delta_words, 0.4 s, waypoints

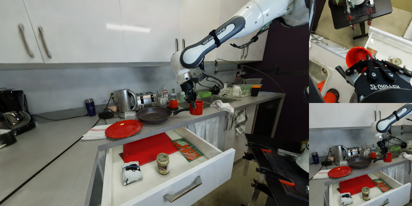R 243 193 591, 32 94 -15, -68 12 -72, 8. Camera 351, -2 25 97, 100 7 0

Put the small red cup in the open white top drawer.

R left 89 down 95 near 127 tipaway 1 cw 8 tipleft 1 close 7
